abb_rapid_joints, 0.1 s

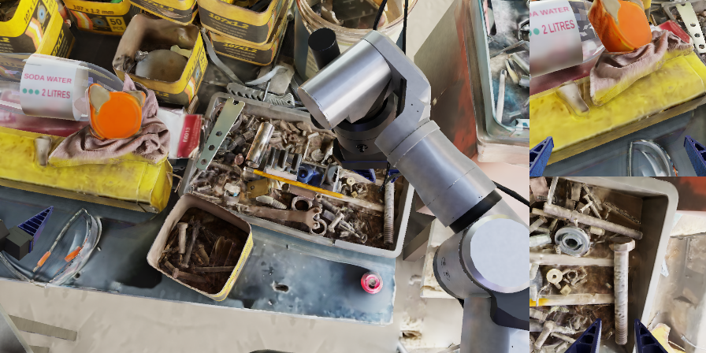R joints -103 -28 72 -49 -83 107 -47, 462 -144 99, 0 -31 -95, 0 -95 31, 27. L joints 45 67 58 -123 109 51 118, 344 406 174, 75 -33 -58, -41 -91 -1, 103. Camera 130 13 949, 34 4 -94, 12 -99 0
T_ROB_R: MoveAbsJ [-103.0,-28.1,72.2,-48.6,-83.3,106.8,-46.7], vmax, fine, tool0;
T_ROB_R: g_MoveTo 27.4;
T_ROB_L: MoveAbsJ [44.6,66.7,58.0,-123.2,109.0,50.8,118.1], vmax, fine, tool0;
T_ROB_L: g_MoveTo 103.4;

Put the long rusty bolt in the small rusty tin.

T_ROB_R: MoveAbsJ [-100.1,-29.9,72.9,-52.1,-82.7,104.7,-45.0], vmax, fine, tool0;
T_ROB_R: g_MoveTo 27.2;
